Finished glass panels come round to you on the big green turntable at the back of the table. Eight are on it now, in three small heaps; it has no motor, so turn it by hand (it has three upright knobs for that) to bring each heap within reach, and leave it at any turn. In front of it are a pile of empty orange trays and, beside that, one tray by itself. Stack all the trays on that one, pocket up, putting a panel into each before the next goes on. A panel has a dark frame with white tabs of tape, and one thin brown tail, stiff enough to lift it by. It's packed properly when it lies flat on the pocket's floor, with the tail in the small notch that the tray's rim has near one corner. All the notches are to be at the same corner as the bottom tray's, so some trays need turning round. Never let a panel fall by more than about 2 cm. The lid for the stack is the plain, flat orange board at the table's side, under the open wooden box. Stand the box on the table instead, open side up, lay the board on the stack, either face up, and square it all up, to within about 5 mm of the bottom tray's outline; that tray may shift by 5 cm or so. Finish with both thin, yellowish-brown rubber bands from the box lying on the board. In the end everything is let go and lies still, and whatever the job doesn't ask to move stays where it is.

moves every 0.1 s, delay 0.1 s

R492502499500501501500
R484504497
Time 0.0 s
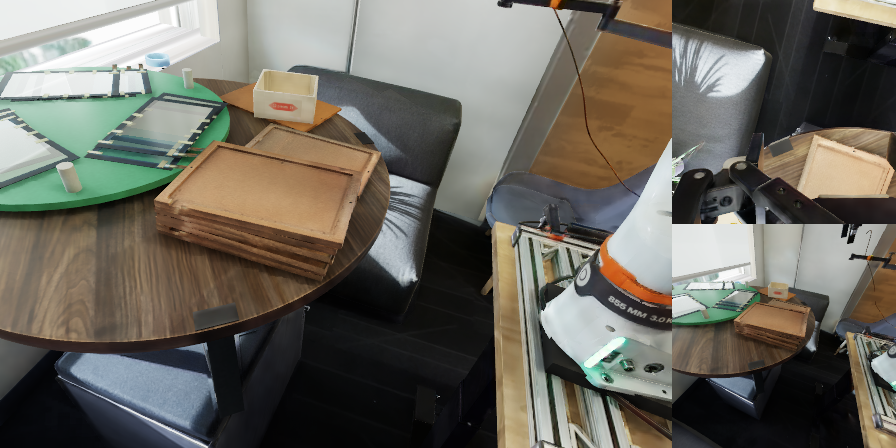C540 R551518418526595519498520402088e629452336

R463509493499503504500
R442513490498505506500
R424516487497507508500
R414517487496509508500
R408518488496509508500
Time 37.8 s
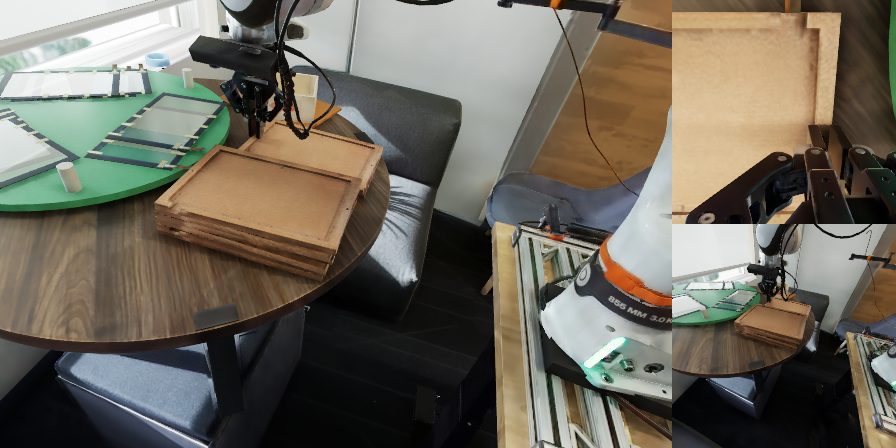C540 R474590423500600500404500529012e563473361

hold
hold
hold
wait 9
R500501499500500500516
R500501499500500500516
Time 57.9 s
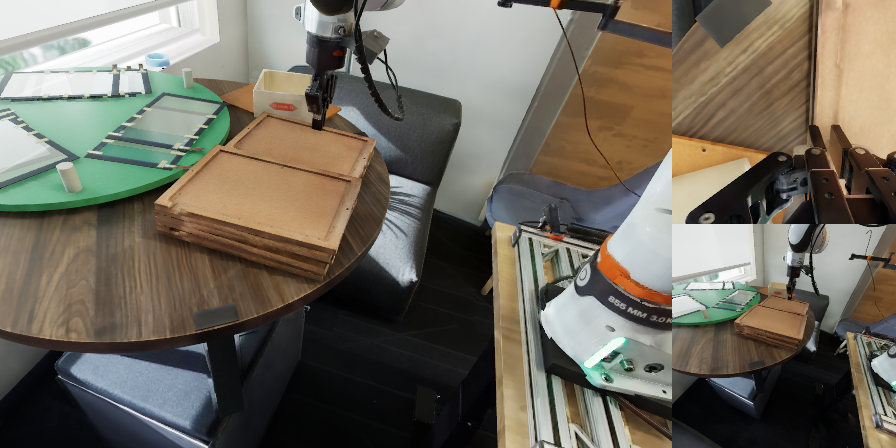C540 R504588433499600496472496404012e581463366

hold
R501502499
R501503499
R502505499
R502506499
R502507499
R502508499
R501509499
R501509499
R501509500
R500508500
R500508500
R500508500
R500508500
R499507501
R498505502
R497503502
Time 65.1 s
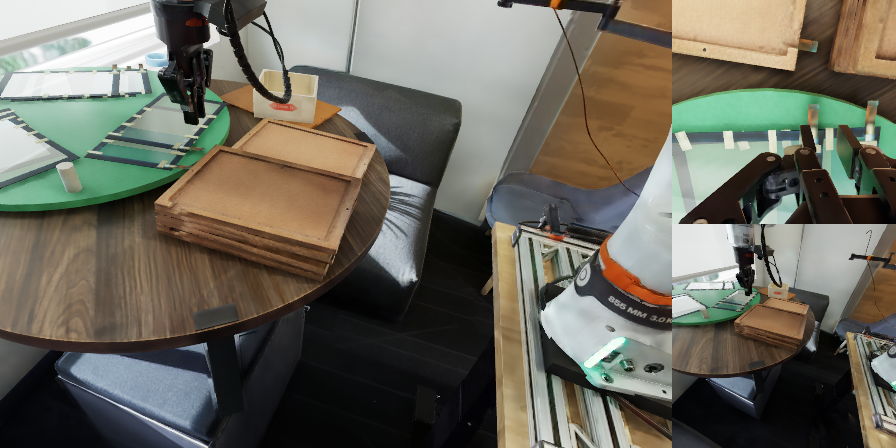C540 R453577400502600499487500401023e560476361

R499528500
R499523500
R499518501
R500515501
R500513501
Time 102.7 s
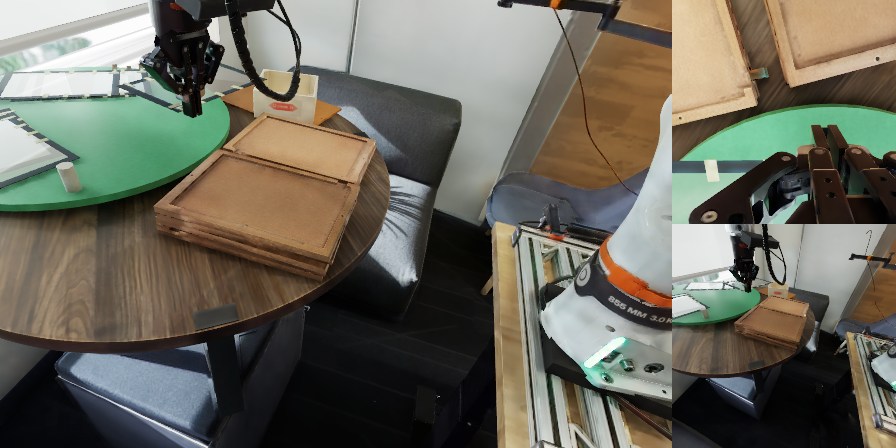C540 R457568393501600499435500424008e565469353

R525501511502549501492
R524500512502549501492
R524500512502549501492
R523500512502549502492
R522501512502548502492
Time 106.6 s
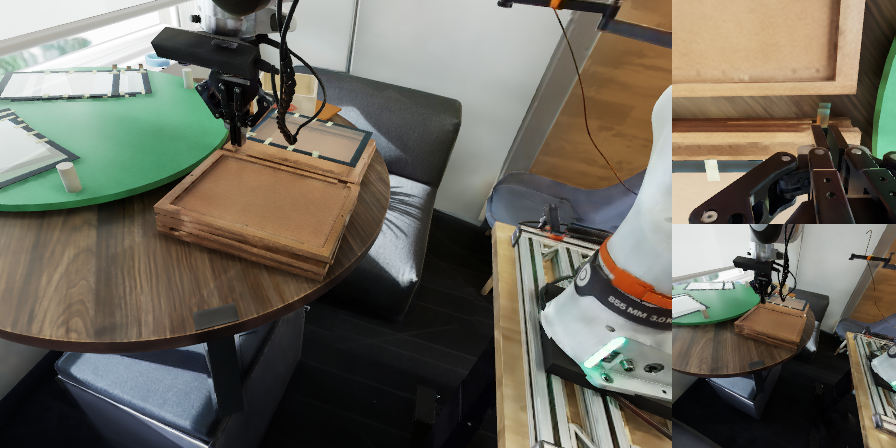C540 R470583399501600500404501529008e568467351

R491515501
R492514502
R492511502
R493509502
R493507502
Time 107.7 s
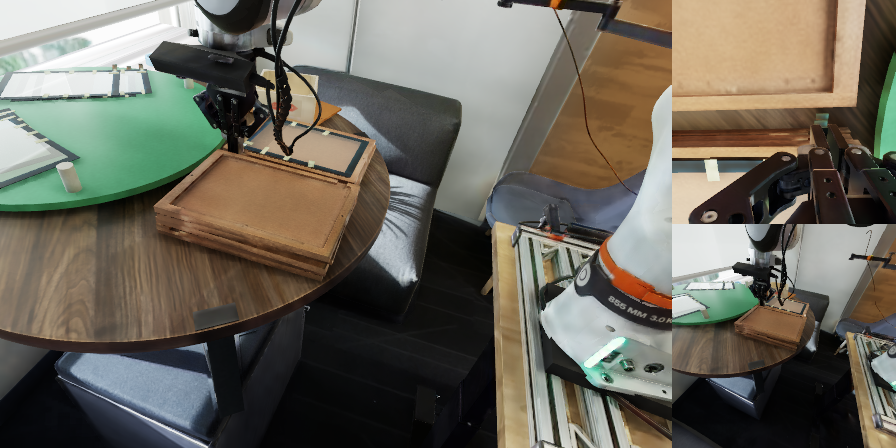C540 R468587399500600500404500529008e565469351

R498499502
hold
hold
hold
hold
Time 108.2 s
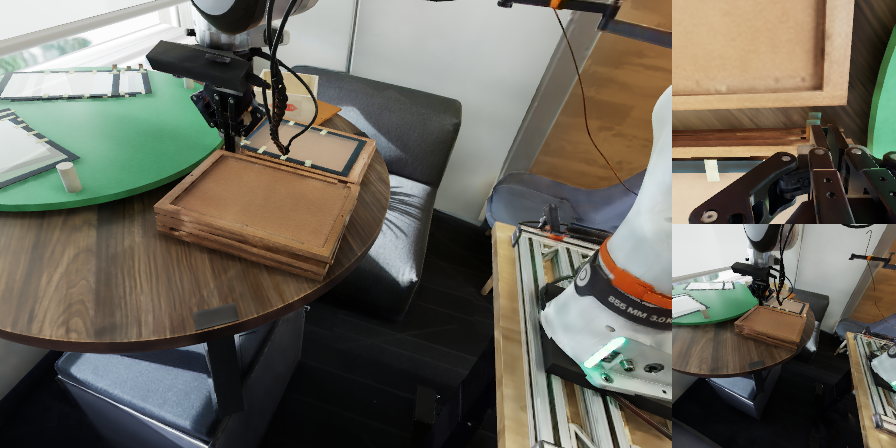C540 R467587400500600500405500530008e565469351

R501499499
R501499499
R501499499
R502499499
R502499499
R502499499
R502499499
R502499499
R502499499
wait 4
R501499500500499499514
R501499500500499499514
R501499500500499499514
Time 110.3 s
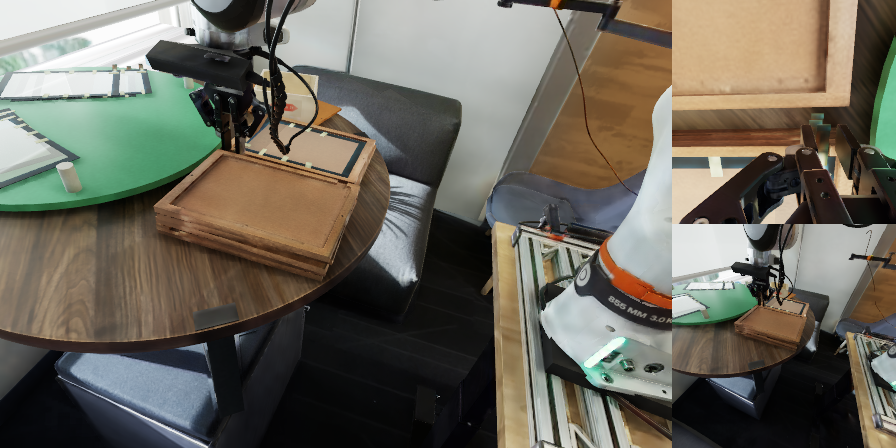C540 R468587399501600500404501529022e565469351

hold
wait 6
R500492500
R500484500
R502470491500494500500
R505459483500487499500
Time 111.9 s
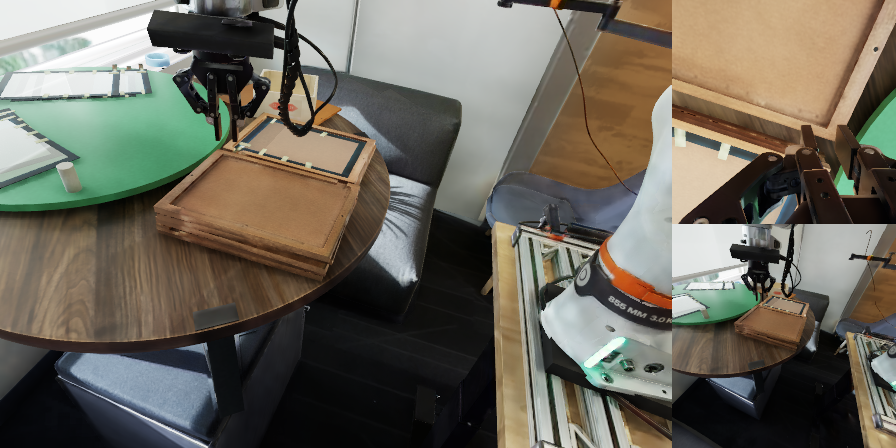C540 R470574383502600499402501480022e574463348

R523504434501445502500
R523503437501445503500
R522502438501445503500
R521502442501447503500
R520502445501450503500
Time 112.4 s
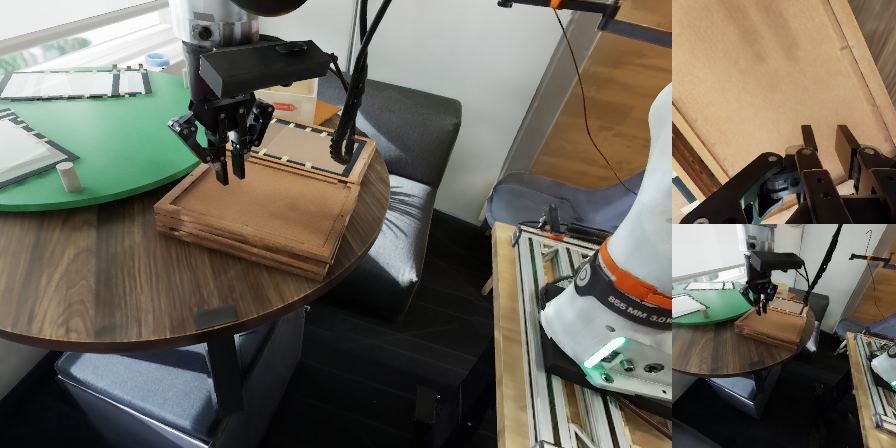C540 R476575357503600498439500421022e582458343

R516502459502461503500
R512502471502471503500
R508502486502483503500
R504503496501491503500
R502503501501496503500
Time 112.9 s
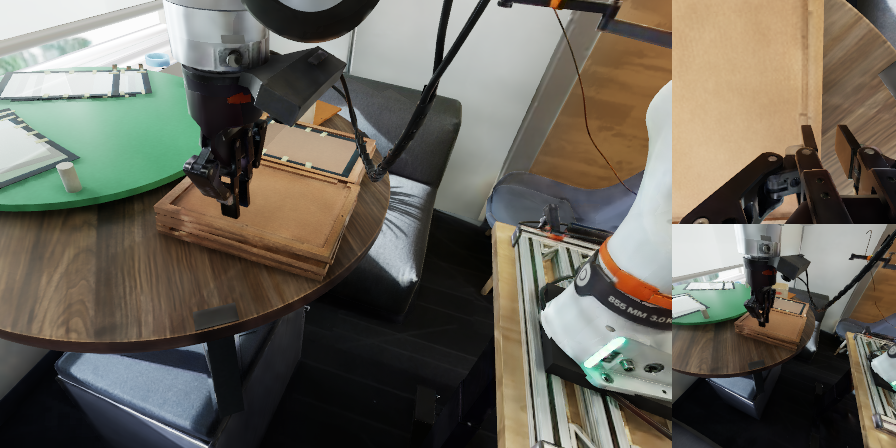C540 R481574345503600499471500404022e586456341

R501503502501498503500
R500503502
R500503502
R501503502
R502501501
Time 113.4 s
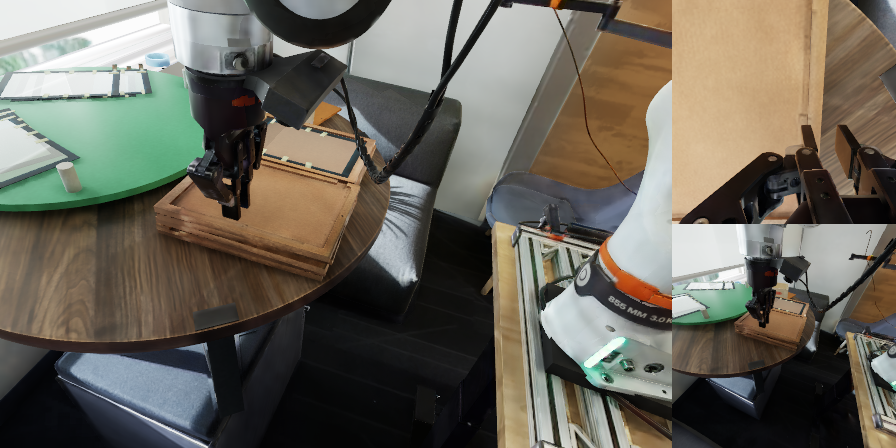C540 R481575345501600499473500404022e587456341

R501500500
hold
hold
hold
hold
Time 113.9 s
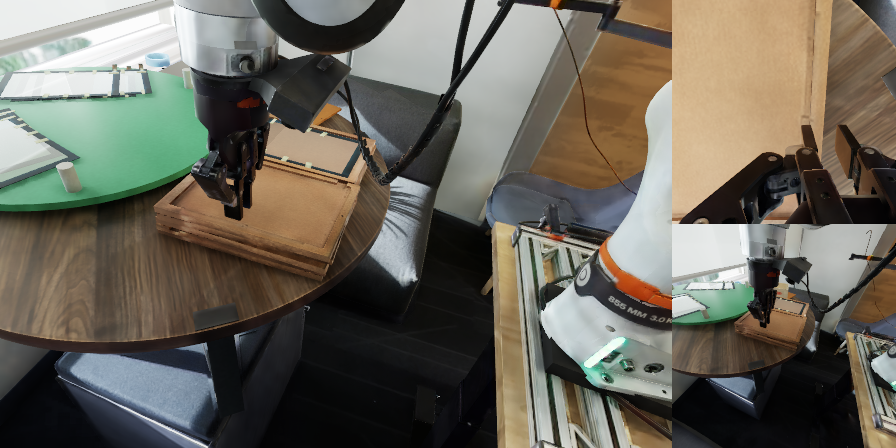C540 R481575345500600500473500404022e588455341

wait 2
R499506501
R499511500
R499514500
R499516500
R498516500
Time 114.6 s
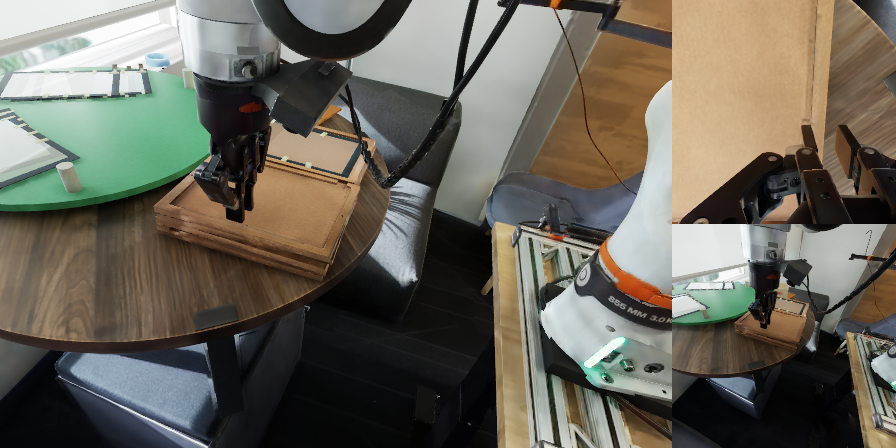C540 R482577345500600500473500404022e588455341

R497516500
R496513500
R496513500
R496513500
R496511500
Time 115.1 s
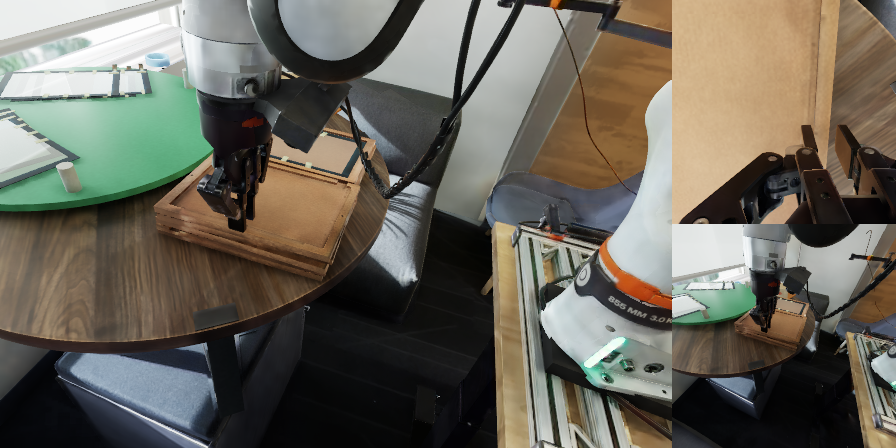C540 R482581345500600500473500404022e586456341

R496509500
R496507500
R496506500
R496505500
R497503500
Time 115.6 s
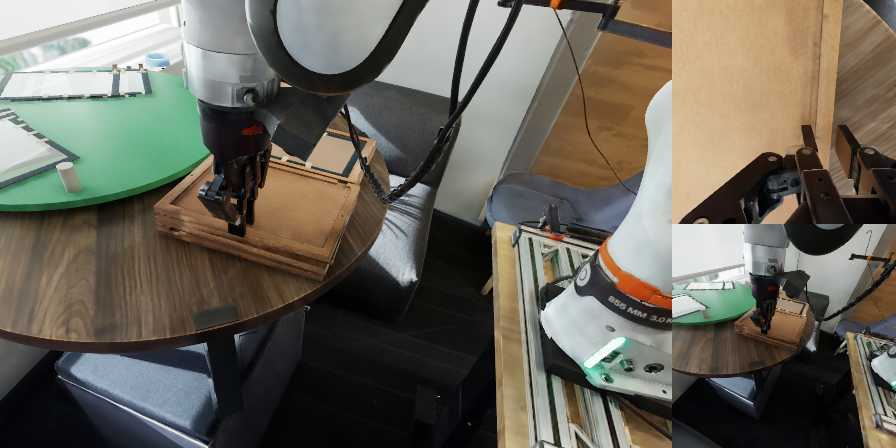C540 R482582345500600500473500404022e585457341

R497501500
R497499500
R497499500
R498499500
hold
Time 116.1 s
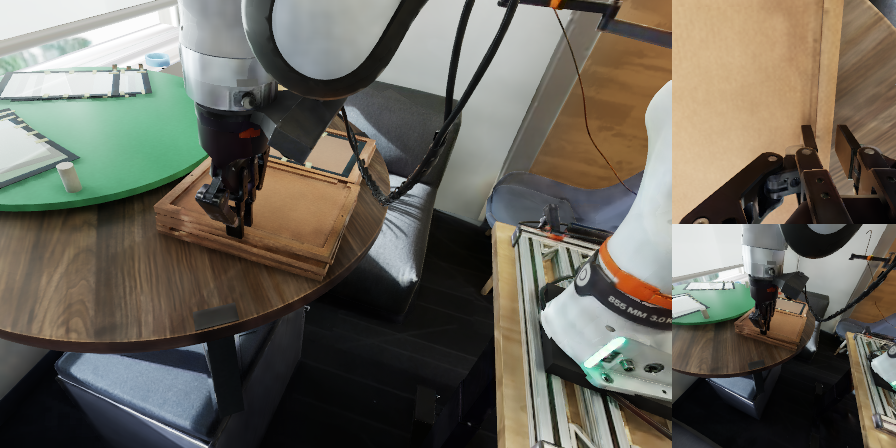C540 R481583345499600500473500404022e584457341

hold
hold
hold
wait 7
R501499500500500499478
R501499500500500499478
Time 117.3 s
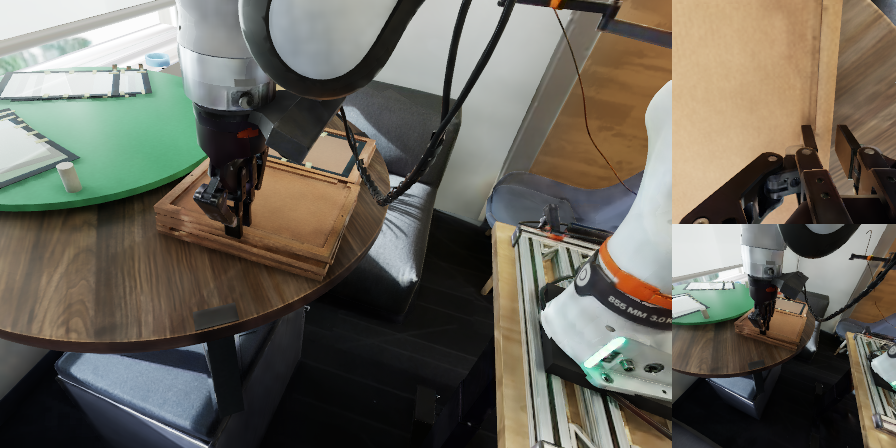C540 R481583345500600500473500404015e584457341

R500499500500500499480
R500499500500500500488
R500499500500500500488
R500499500500500500488
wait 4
R500492500
R500484500
R502477508500508500490
R503471516500516501490
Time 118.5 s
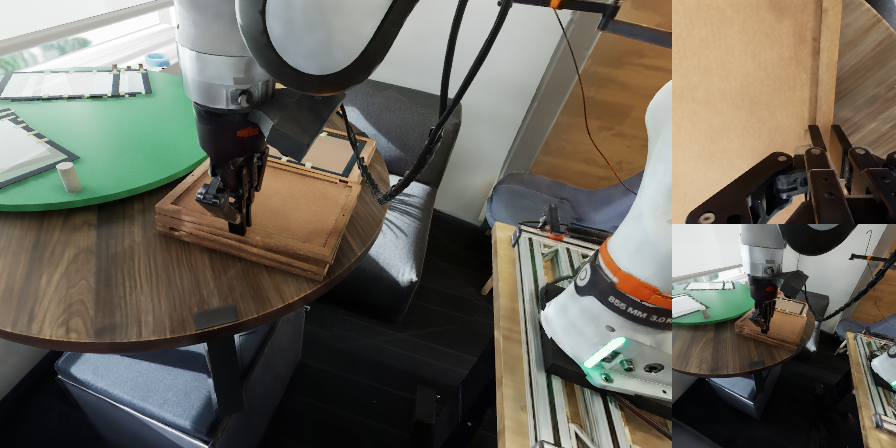C540 R481581346502600500469501405012e584457341

R506473528500528502490
R511477538500537502490
R514483544500543502490
R516487545499546502490
R517489543499546502490
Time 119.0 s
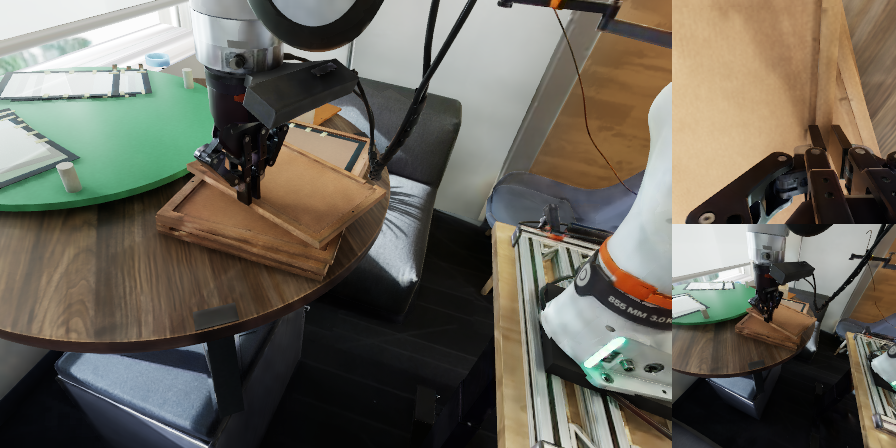C540 R483578359502600500433501426012e586456343

R518490540499547502490
R518490538498547502490
R518490537498547502490
R518490537498547502490
R518489538498547502490
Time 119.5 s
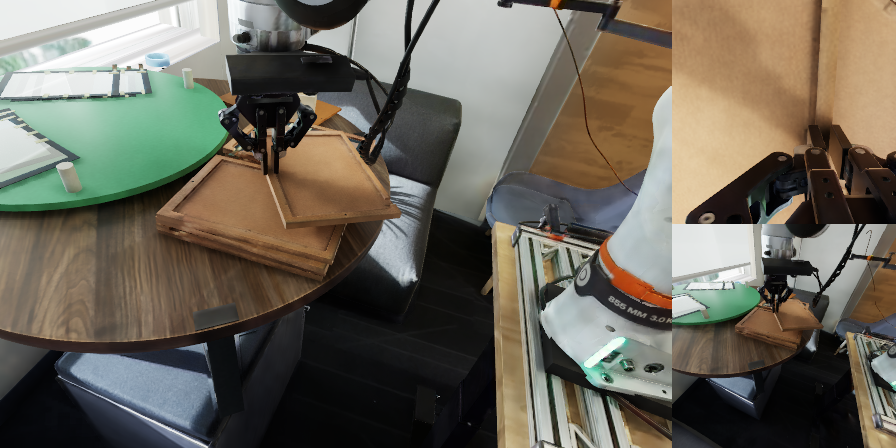C540 R488578379502600500401502484012e588456347

R517489537498547502490
R517489537498547502490
R516489537498547502490
R515490537497547502490
R513490537497547502490
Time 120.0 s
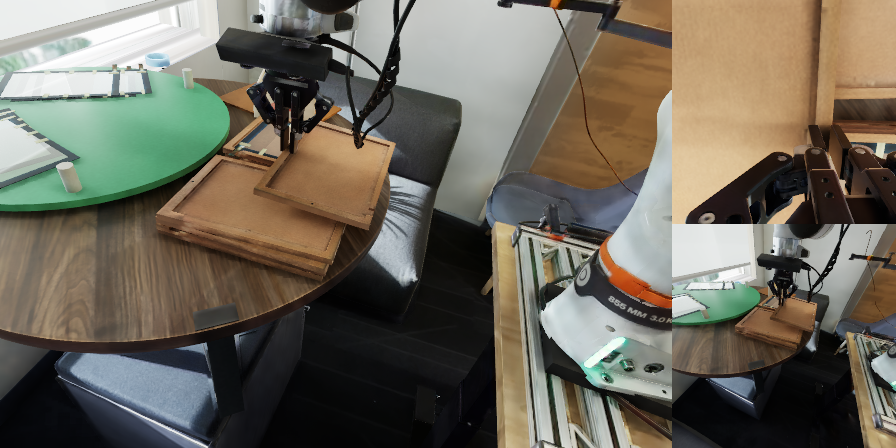C540 R494578394502600499407502537012e589456350

R512490538497548502490
R510490540497548501490
R508491540497548501490
R507493541498547500490
R506494542498547500490
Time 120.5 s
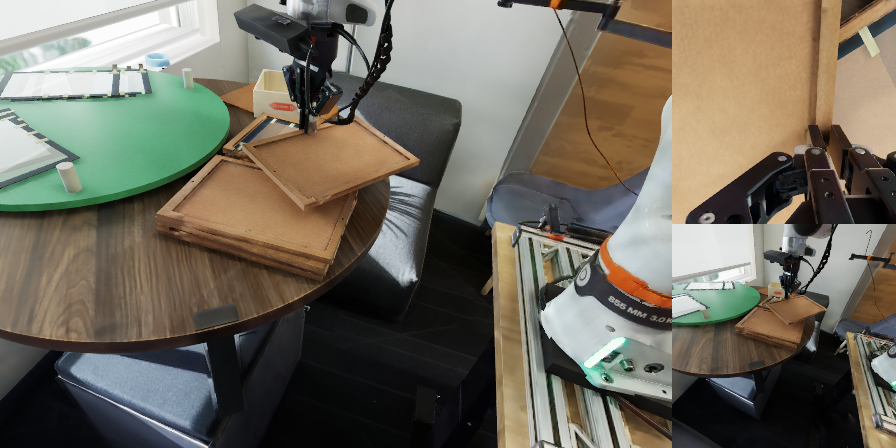C540 R500576410501600497445503584012e589456353

R505495542498547500490
R505495543497548500490
R504495544497548501490
R504494544498547501490
R501503536498538501490
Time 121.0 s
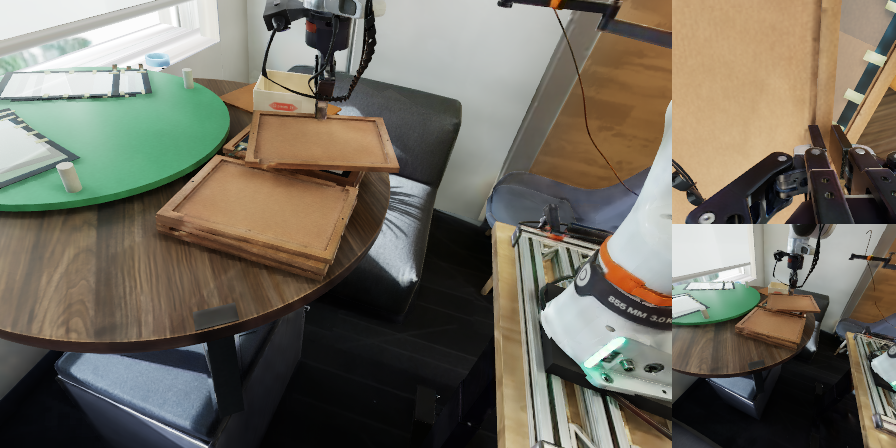C540 R506577428501600496508504600012e584459357

R499512527498530501490
R495518515498518501490
R493520508499510502490
R491514504500505503490
R489508504501503504490
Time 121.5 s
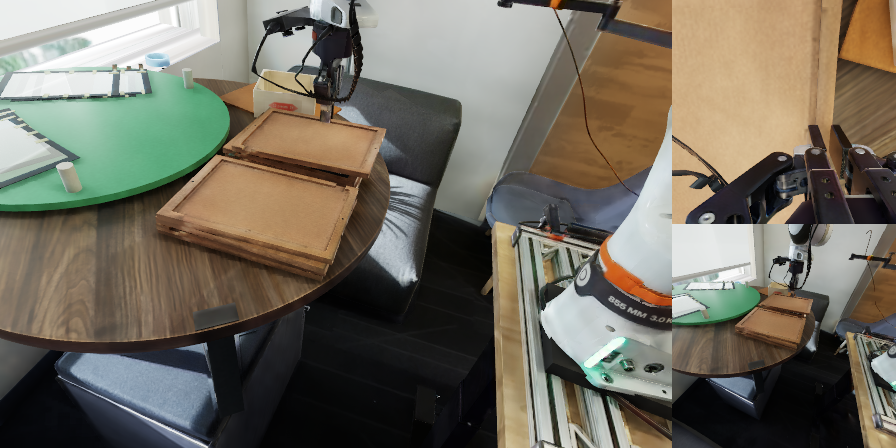C540 R507584432503600493527506596012e580462360

R489502505501502505490
R489499506502502505490
R489499506502501505490
R490498506502501505490
R490498506502501505490
R490498506502501505490
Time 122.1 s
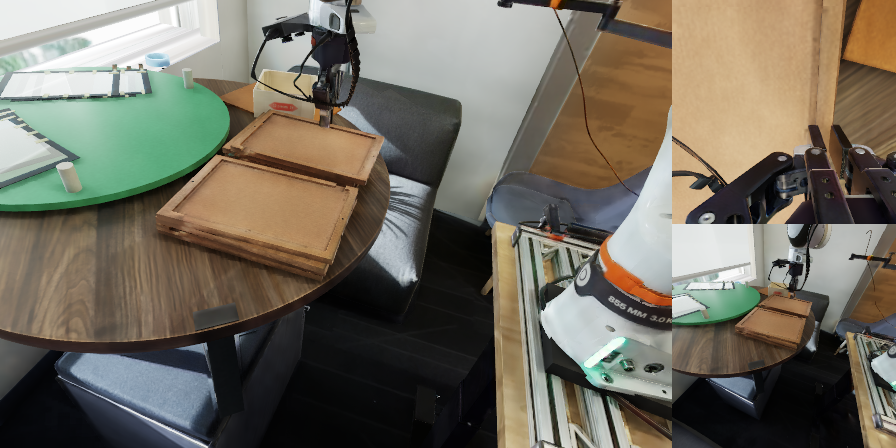C540 R507585432502600493528506596012e579462360

R491498505502501504490
R494498503
R497498501
hold
hold
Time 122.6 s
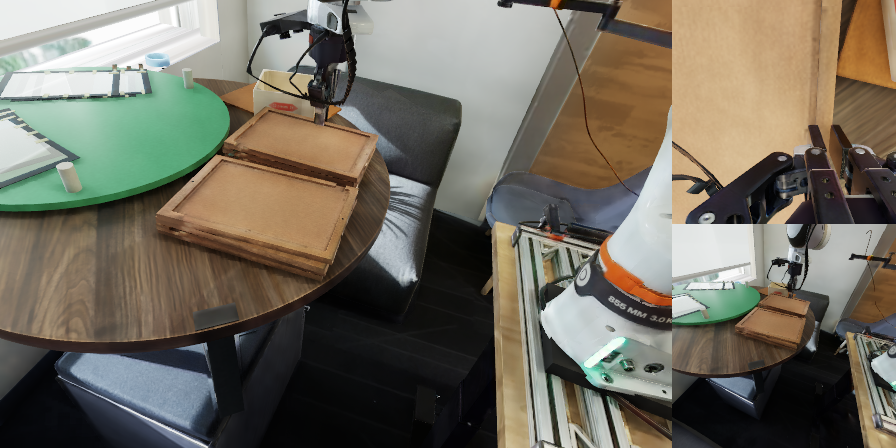C540 R504585433499600495529505595012e579463360

hold
hold
hold
R502500499
R502500499499500500518
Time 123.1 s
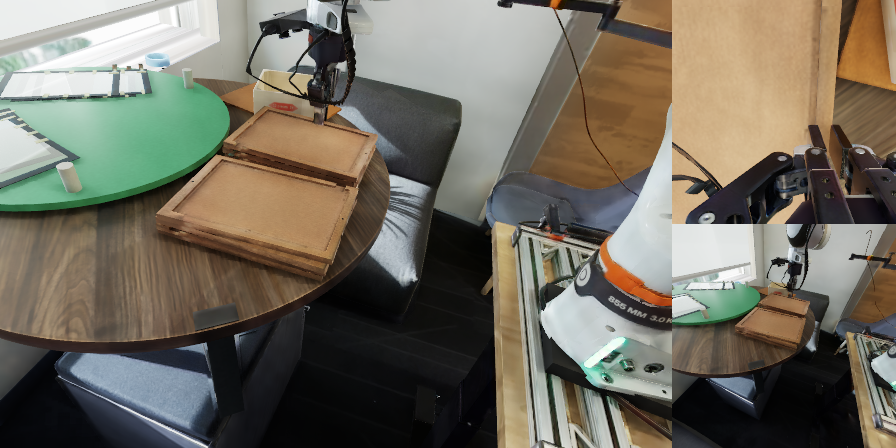C540 R504584433498600495529505596012e578462360

R502500499499500500518
R502500499499500500518
R503501498500500499510
R503503497
R504503497
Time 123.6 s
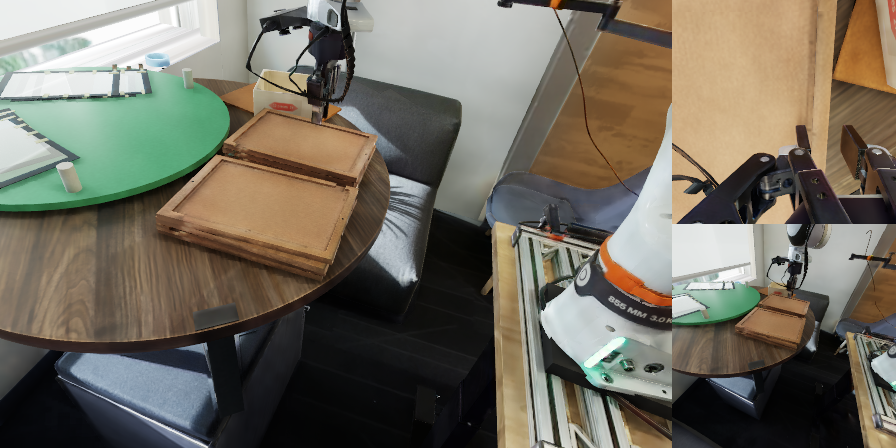C540 R504584434497600495529506596029e579462360

R504503497
R504503497
R503503497
R503502498
R502501499
hold
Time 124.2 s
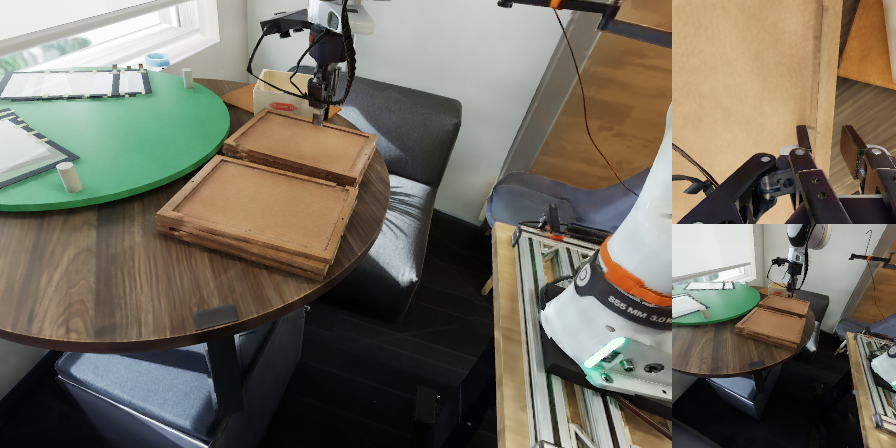C540 R504585433498600494529506596029e579462360

R501491501
R500483501
R493466495500494500500
R485450489501488501500
R464456475502471503500
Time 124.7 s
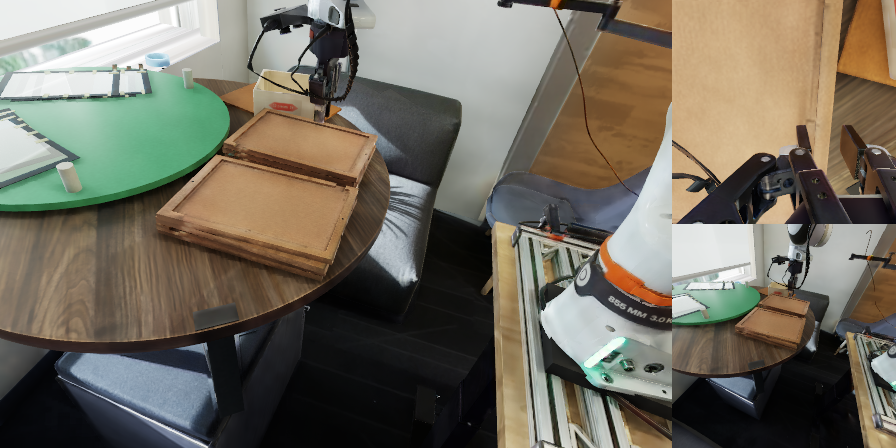C540 R504579432499600495525505597029e580461358

R447468462503456504500
R435485453505445504505
R430497450506440503505
R427502452507438502507
R424504457508437502500
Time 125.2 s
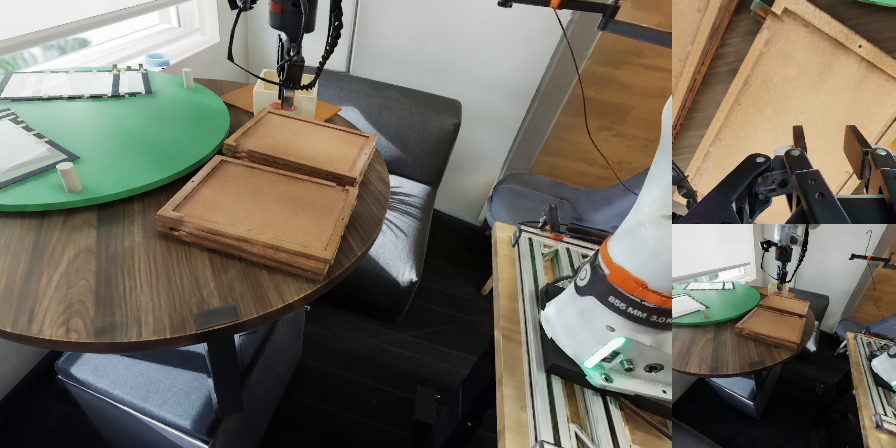C540 R483570412496600498461500592034e580460354

R422505461509437502500
R420506463509437502500
R419507463510437502500
R417507462510437501500
R417508461510437500506
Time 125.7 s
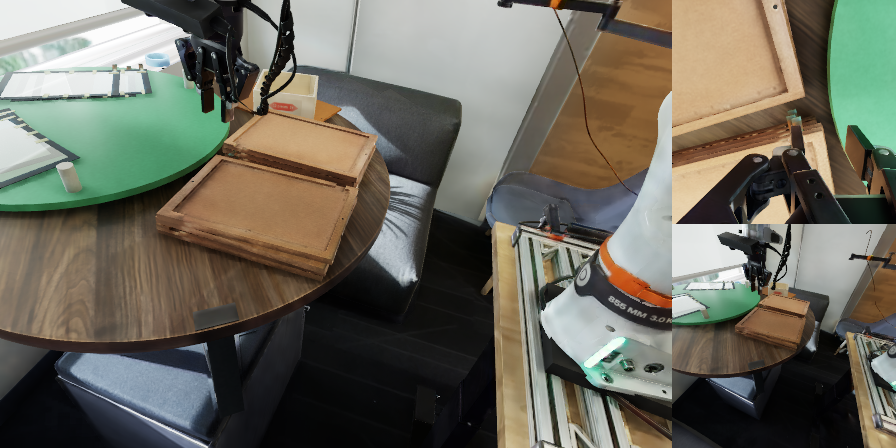C540 R458569392493600504407492535037e570466351

R416508460510437499506
R416508459510437498507
R418508459511438496500
R425508464510444496500
R431508468509450496500
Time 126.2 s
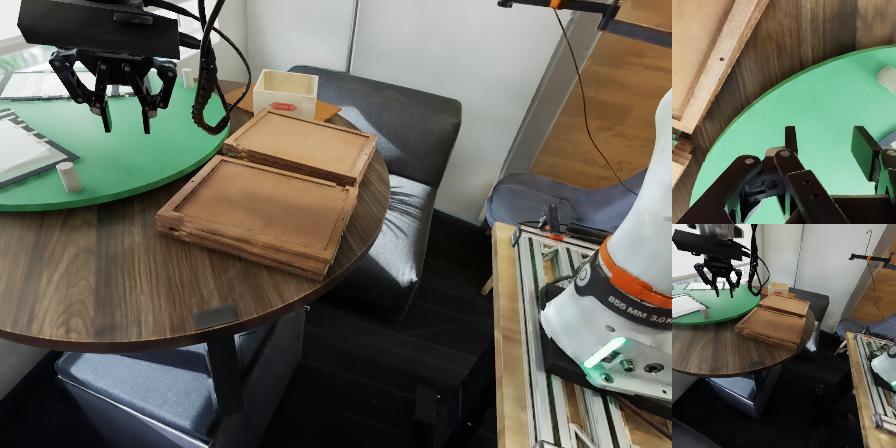C540 R429569371488599511413495451045e555478349

R445509479507462496500
R457509488505472497500
R471509497503483498500
R482508502502491498500
R489506505501495499500
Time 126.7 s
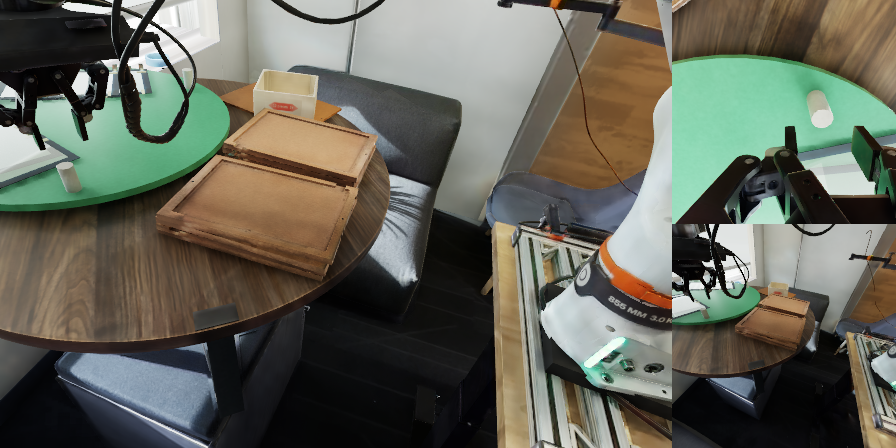C540 R419570366487598512430500429045e547489347

R492505504500497499500
R494505503
R495506503
R496506502
R496505502
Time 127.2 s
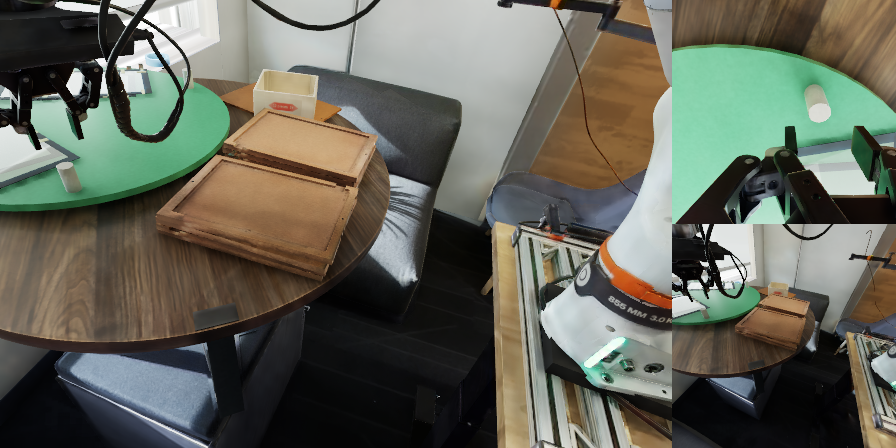C540 R417571366487598513431501427045e545492347

R498503501
hold
hold
R501498499
R501498499
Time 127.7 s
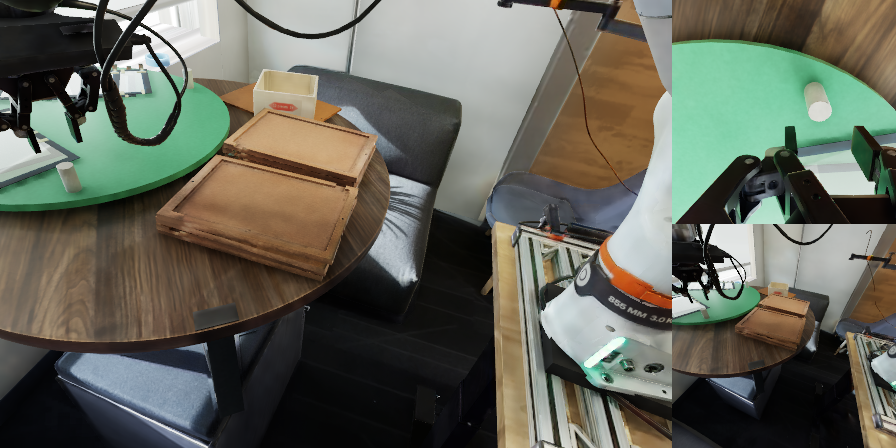C540 R416571367487598512431500427045e544493348

R502499499
R502499499
R502500500
R502500500
R502500500
R502500500
R502500499
R502500499
R502500499
R502500499
R502500499
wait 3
R501506499
